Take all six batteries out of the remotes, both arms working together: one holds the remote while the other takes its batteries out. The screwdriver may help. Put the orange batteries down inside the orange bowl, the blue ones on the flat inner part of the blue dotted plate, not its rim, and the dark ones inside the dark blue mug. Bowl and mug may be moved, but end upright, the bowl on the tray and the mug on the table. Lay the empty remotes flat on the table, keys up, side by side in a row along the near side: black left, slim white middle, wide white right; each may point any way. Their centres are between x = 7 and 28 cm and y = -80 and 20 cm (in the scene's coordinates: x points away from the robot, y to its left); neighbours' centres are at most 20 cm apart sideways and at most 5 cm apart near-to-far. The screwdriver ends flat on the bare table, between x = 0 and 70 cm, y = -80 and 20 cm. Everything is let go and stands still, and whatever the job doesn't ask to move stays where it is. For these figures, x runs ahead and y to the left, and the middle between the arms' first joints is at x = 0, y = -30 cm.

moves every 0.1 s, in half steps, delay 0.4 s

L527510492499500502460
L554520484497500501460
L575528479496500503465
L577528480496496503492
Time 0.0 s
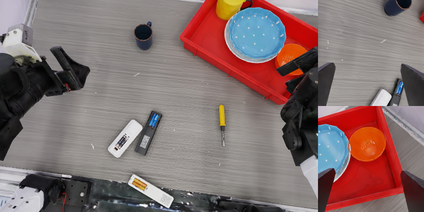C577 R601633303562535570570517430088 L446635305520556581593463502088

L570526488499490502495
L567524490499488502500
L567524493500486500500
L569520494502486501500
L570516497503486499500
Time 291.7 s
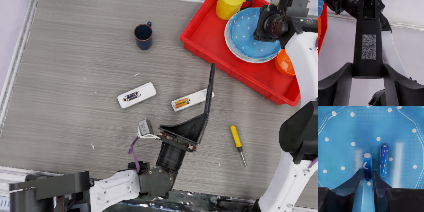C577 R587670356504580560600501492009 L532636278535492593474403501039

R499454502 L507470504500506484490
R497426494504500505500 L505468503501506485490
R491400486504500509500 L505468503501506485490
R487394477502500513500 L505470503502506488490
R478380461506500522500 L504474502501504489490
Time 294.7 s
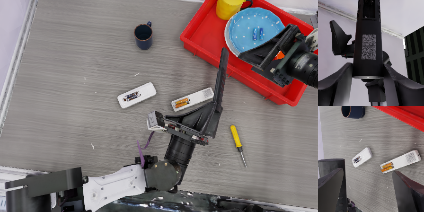C577 R559625308450557565569572492066 L535624281535486593449414507039

R480472448502492522500
R487474466503494515500
R486484475501496514500
R483490484501496512500
R481494485501496512500
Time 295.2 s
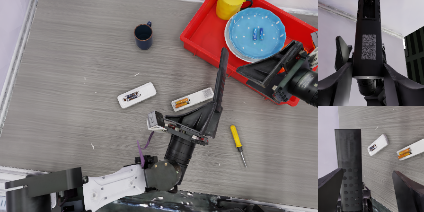C577 R555622298441550564560580493066 L535624281535486593449414507039

R478494486501494510500
R476490485503494511500
R474488486504492509500
R477488488504494509500
R483486489503494506500
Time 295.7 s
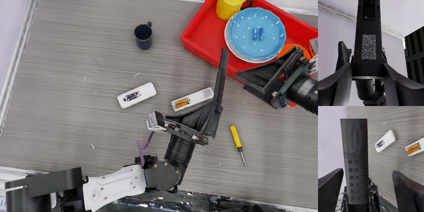C577 R553621295439547564555583492066 L535624281535486593449414507039

R490488490504494505500
R492488489503496504500
R492488489503494504500
R492490489503494504500
R494490490504494502500
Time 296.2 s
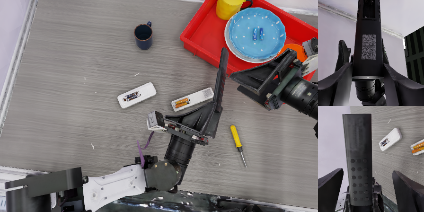C577 R550622295436544563552585492066 L535624281535486593449414507039

R497494494
R498498495
hold
hold
R502504501
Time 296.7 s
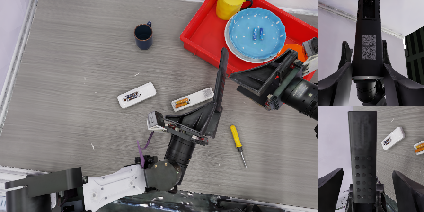C577 R549620294435543563551586494066 L535624281535486593449414507039

R502504501
hold
hold
hold
hold
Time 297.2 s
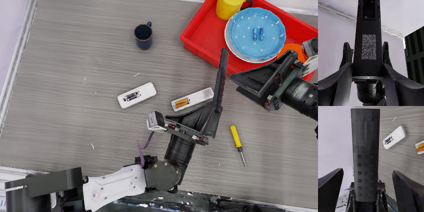C577 R549620293434542562550586495066 L535624281535486593449414507039

R486506513
R477510522497500501500
R469514529
R474518536
R482516538496506500500
R488512535497506501500
R490508531497506501500
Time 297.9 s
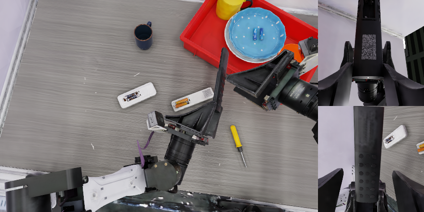C577 R546620294432542561551586497066 L535624281535486593449414507039

R493506530500508500500
R491504529500508500500
R491504529500508500500
R492506527500506500500
R497506526498506499500
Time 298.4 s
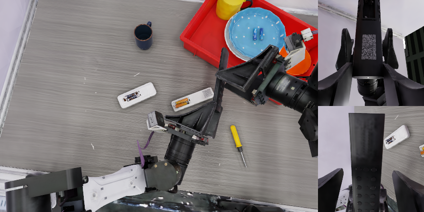C577 R542623297431543559550586496066 L535624281535486593449414507039

R500502521500506500500
R501500519500506500500
R502496517500506500500
R502498517500506500460
R501498514500506500460
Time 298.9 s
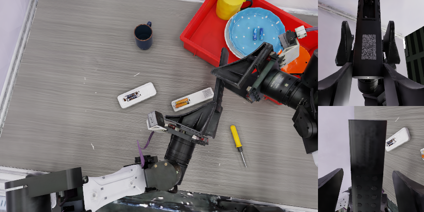C577 R540624299432543559551586496066 L535624281535486593449414507039

R501496512500504500470
R502494508501504498487
R502494508501504498487
R502494508501504498487
R503494506
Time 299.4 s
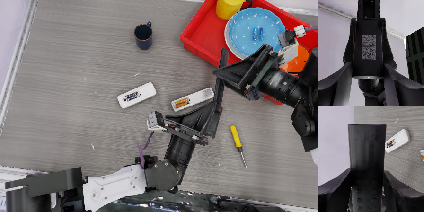C577 R540625300432543559550586495039 L535625281535487593450414507039

R504496505
R504496505
R507496504
R505496503
R505498503
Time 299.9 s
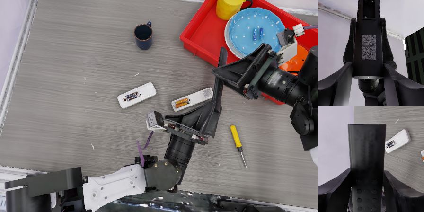C577 R540624300432543559551586496039 L535625282534487593449414506039

hold
hold
L500502500500500500525
L500502500500500500525
L500502500500500500521
R493496492503492504490
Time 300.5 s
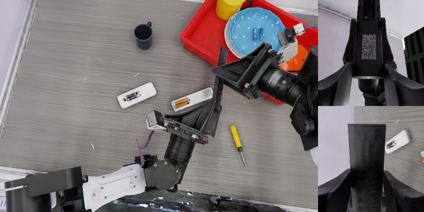C577 R540624300432543560551586496039 L535624282534486593449414506039

R492496489503490504490
R492496489503490504490 L497504501
R492496489503490504490
R493498492504492502490 L488508475
R497500494502494501490 L480514448
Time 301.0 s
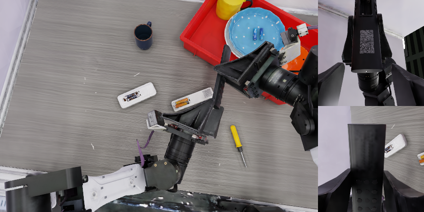C577 R541625302436545563552585491039 L535624282535486593449414506063

R499502497 L469520427
R499504497 L461524417
R501504498 L446518457502500517500
R501504498 L436512497504502530500
R501504498 L432510525508506543500
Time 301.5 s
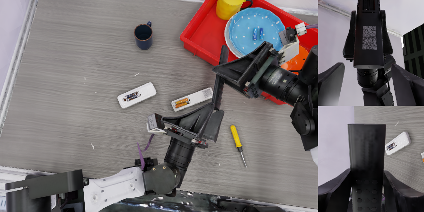C577 R540624301433543561550586495039 L535625277536485592448415507063

R501504498 L437506536510510549500
R500504500 L451522532511516556500
R501504498 L459542526510520565500
R501504498 L462552520510524569500
R501504498 L460556519509524571500
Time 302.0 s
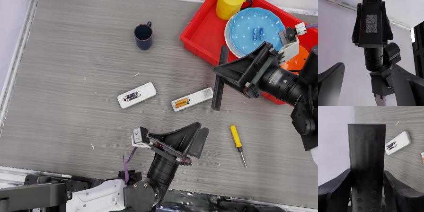C577 R540624301433543561550586495039 L526627270541488590458410507063

R501504498 L458558518508524570500
L459562517508524570500
R485526485497500489490 L461568513506522569500
R468546471494500477490 L463570510505522566500
R461560463494502469490 L467568507503518558500
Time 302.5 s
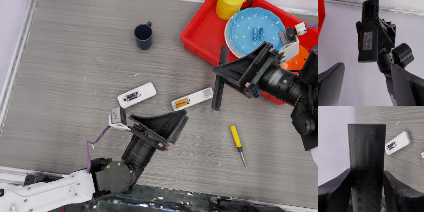C577 R540624301433543561550586495039 L517627276551494586486401502063

R452568454492502464490 L465564506502518556500
R460572456493504462490 L463558510504516552500
R471572461493508462490 L463548510504516548500
R471576461492508459490 L462538511507514547500
R471576461493508458490 L462532511508516545500
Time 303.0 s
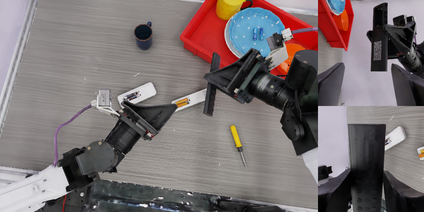C577 R535628297435549558557582495039 L510631280560507580516401497063

R473570462495508459490 L466522513507514542500
R473574462495508459490 L464516517508514541500
R475578462493510458490 L464514517508514541500
R478578465493512458490 L463514514509514539500
R476584464492512457490 L460516515508514541500
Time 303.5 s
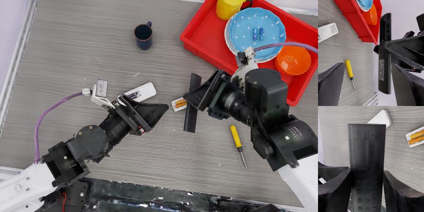C577 R525640288446563555573568494039 L503639283563522575541409492063

R478590465490514456490 L460516515509516541500
R481584467492514457490 L460514515509514539500
R479582464492514457490 L459512517510514540500
R478574465494514456490 L457514516509514541500
R475560471499514461490 L459512517509514539500
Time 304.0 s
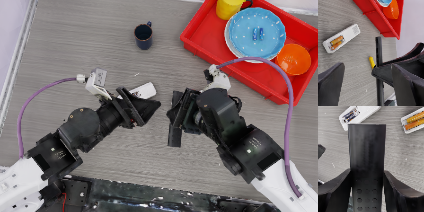C577 R515650280459574553586551496039 L497642286563533570559420485063

R470554475501514460490 L458514518508514541500
R470550475503514461490 L456520517507514542500
R474548477503514461490 L459524517505514541500
R478556474501512460490 L453528520506514544500
R482562474501512460490 L447530522507514547500
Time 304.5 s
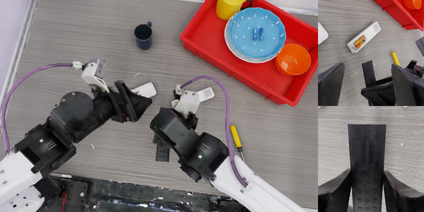C577 R508665270478586546596528494039 L491643289560543567573435476063

R492548485504510468490 L456524517506512540500
R505546491506510476490 L453524520508514545500
R515542501507510483490 L450524521508516548500
R516536509508510489490 L440524527509516555500
R514540508508506489490 L434526530510516558500
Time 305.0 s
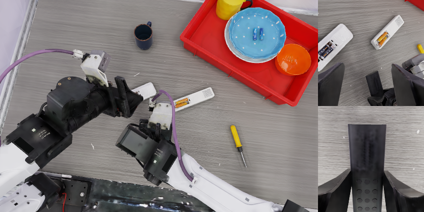C577 R499677263495590544599508493039 L484646292555554564583455467063

R516538504507506490490 L432528529509516559500
R516532504507504490490 L427528529511516560500
R516526504507504490490 L442522523507510547500
R516520504506504489490 L456514515505506532500
R519516503507504488490 L470506509503500520500
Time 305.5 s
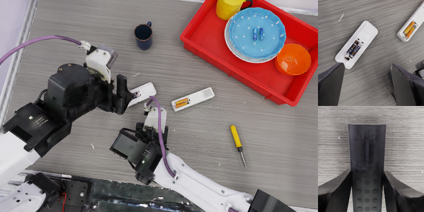C577 R498683262500590544600504491039 L477649296547564561587479456063

R520514502507504488490 L477502508503498511500
R520514502507504488532 L481500510501496507500
R520514502507504488532 L484500509502494505500
R518514501504504488528 L485500508500494504500
R515510497503504490500 L491500504
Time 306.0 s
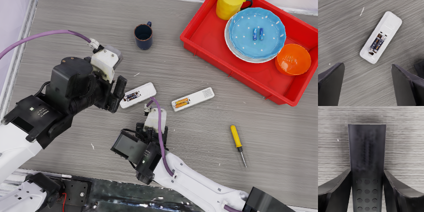C577 R498685263499590544599505491039 L471652298539570560585498448063

R513506498501502494500 L496500503
R513506498
R511506497
R509506496
R509506496
